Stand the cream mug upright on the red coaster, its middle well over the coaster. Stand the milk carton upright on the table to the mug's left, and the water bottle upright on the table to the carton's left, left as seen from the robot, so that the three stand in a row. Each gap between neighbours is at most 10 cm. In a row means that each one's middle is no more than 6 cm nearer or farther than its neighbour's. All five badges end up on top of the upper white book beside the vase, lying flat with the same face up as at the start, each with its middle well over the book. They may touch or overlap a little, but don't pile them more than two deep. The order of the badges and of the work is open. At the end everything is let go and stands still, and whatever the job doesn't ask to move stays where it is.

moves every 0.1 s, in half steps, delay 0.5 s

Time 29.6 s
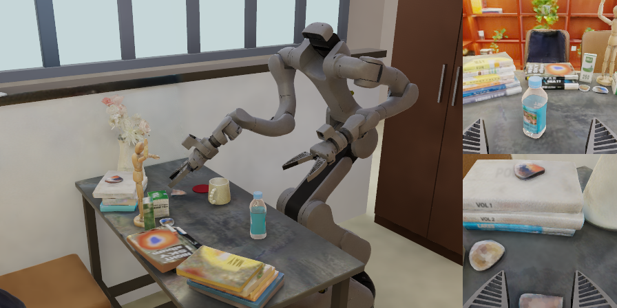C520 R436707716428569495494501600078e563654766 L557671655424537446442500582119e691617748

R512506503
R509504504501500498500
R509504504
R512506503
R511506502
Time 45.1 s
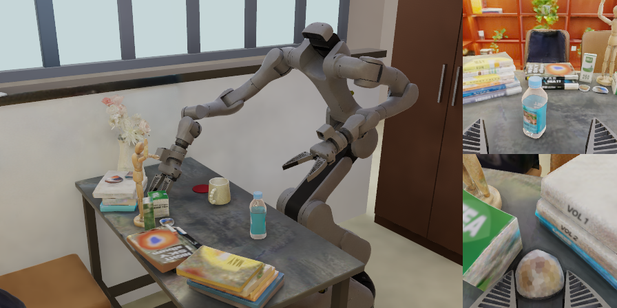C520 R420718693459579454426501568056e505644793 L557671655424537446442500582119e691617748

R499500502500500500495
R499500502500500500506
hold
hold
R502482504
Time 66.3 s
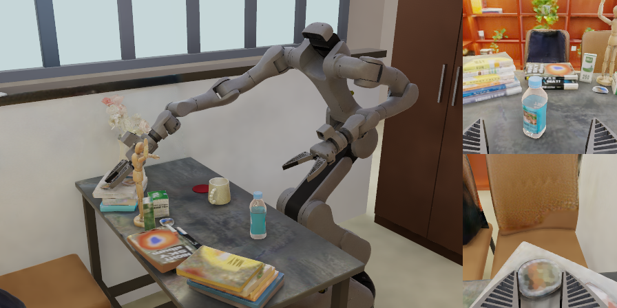C520 R377697689434564462451501587051e500627771 L557671655424537446442500582119e691617748

hold
hold
hold
R512478503
R522456507
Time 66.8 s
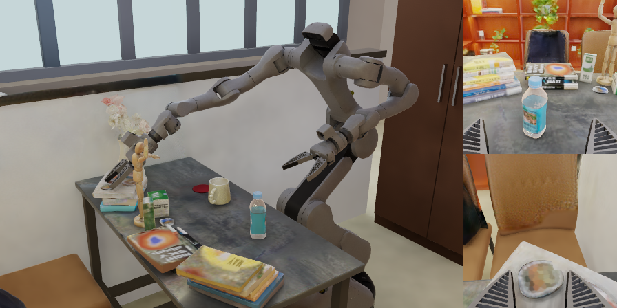C520 R377697689433564462451501587063e500627770 L557671655424537446442500582119e691617748

R550474508501500498495
R569494506501500498495
R571508502501498498491
R572514501501498498491
R578514500499498497491
R584516497501498496491
R558516501502498497491e530532506
R558512496501498498491e536532500
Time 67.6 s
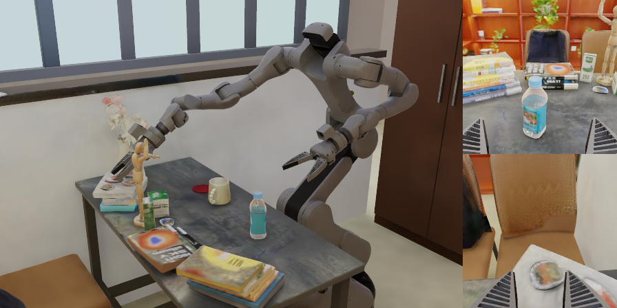C520 R386688689432563462452501588056e501635779 L557671655424537446442500582119e691617748

R575512493501498498491
R588514492501498498491
R561512496501498498491
R559512495501498496491
R571508495499500497491e553530486
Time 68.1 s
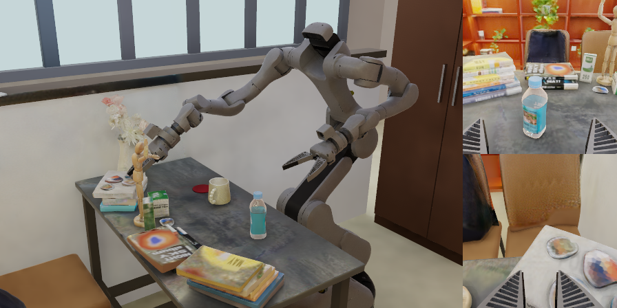C520 R401688689432563462452501588036e507644785 L557671655424537446442500582119e691617748

R583508491501498498494e570536482
R567516490
R562512491
R567508495
R579510491e581526478
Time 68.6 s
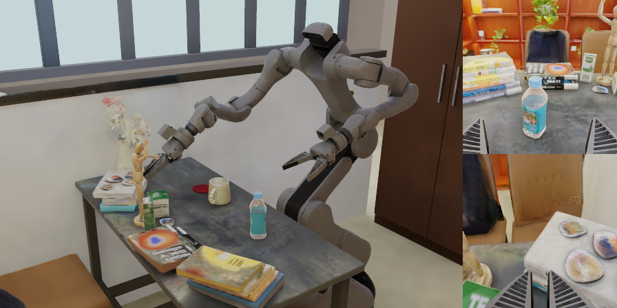C520 R415688689432563463452501588016e516651786 L557671655424537446442500582119e691617748

R556510492e572518472
R566522477
R568524471
R570526468
R542516480e560502476
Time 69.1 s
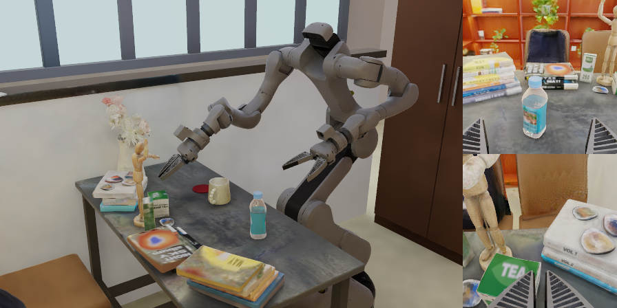C520 R430689687432563463452501588012e527657784 L557671655424537446442500582119e691617748

R530524470e553496468
R539540449
R539546439
R519526462
R502522462e521484466
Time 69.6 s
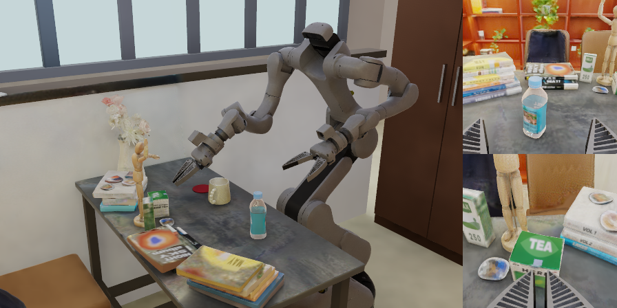C520 R444693682432563463452500588012e542660779 L557671655424537446442500582119e691617748

R494530455e517480461
R506534448
R499522458
R496512471
R497508476
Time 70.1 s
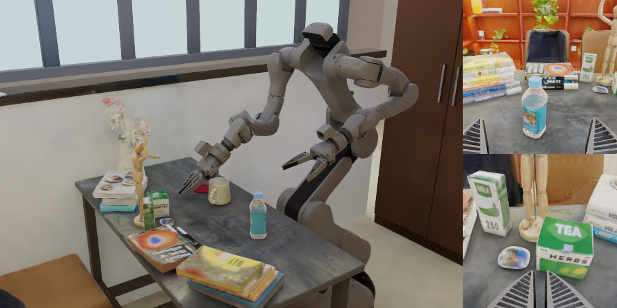C520 R450701673433564463452500588012e549658773 L557671655424537446442500582119e691617748

R496508478
R497508479
R497504483
R499502484
R497502486
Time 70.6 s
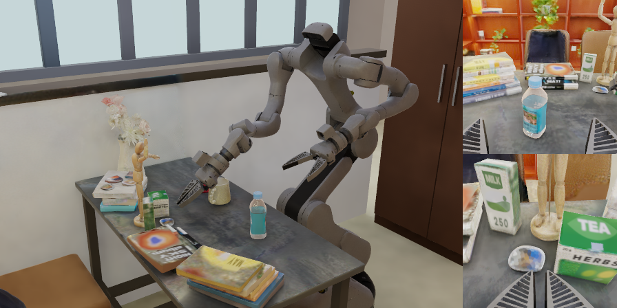C520 R450708664433564463452500588012e550654766 L557671655424537446442500582119e691617748

R497502486
R499502487
R499502487
R500500490
R500498493
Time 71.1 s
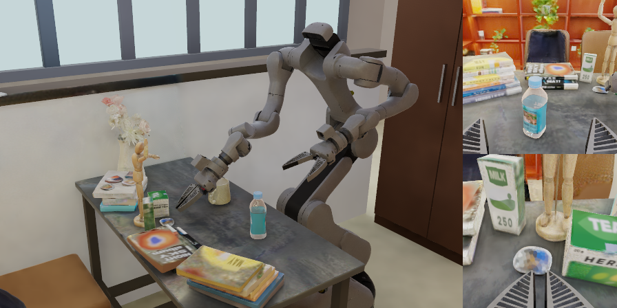C520 R449711661433564463452500588012e548653763 L557671655424537446442500582119e691617748

R501496496
R501496496
R501496496
R501496496
hold
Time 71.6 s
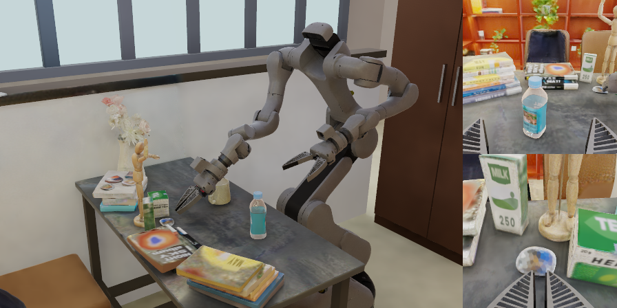C520 R449712659433564463452500588012e548651762 L557671655424537446442500582119e691617748

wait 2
R485504490
R471506482
R475500488
R476500489
R477504487
R475502488
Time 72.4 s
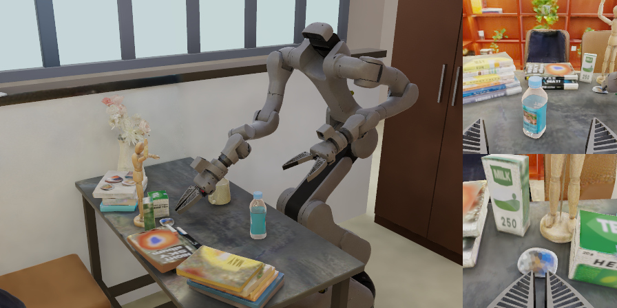C520 R448712658433564462451500587012e547651761 L557671655424537446442500582119e691617748

R480500491
R485502494498502499500e481494499
R489506495e482498502
R486508503
R491508503
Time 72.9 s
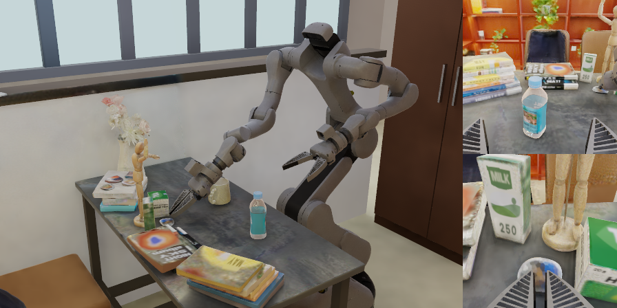C520 R443713654433564462451500587012e543647758 L557671655424537446442500582119e691617748

R497510501
R500512500
R503512499
R503508499
R501504498
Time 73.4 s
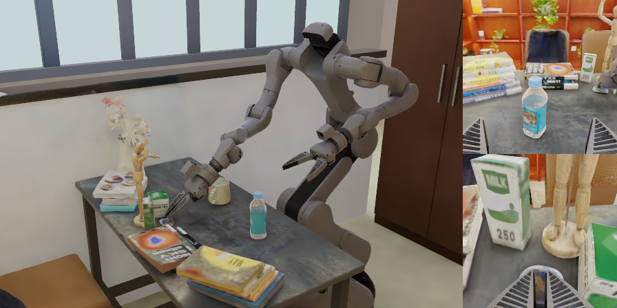C520 R440714652433564462452501588012e539645756 L557671655424537446442500582119e691617748

Re493504507
Re493504507
R493500507
R497502505
R501504503
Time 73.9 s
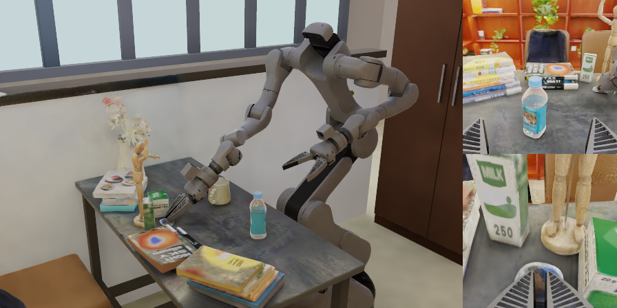C520 R440717653433564463452501588012e539644756 L557671655424537446442500582119e691617748

hold
hold
hold
R502504501500498500500
hold
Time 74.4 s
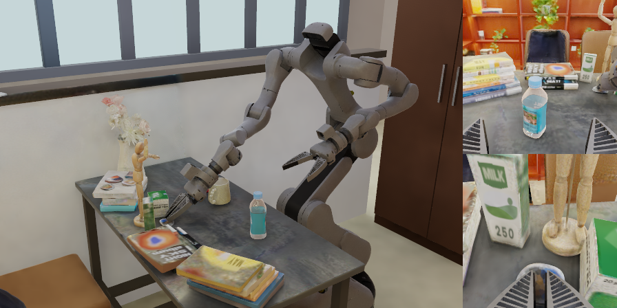C520 R440716652433564462452501588012e538644756 L557671655424537446442500582119e691617748

R503504499
R504506498
R504506498
R500500500
hold
hold
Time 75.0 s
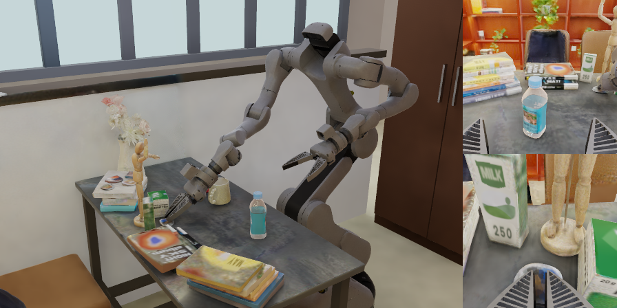C520 R439717653433564462451501587012e538645757 L557671655424537446442500582119e691617748

hold
hold
R507502500
R516504499
R520504499
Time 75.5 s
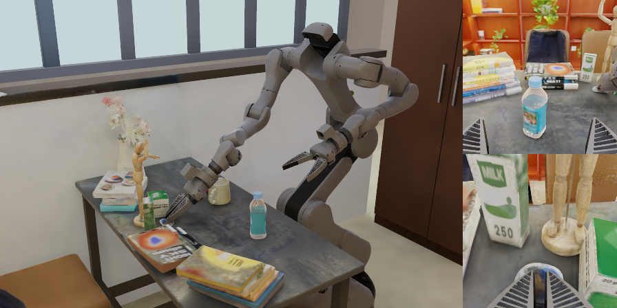C520 R439717652433564462451501587012e538645757 L557671655424537446442500582119e691617748

R524504497
R526504498
R524504500
R524504500
R523504499
R514504500
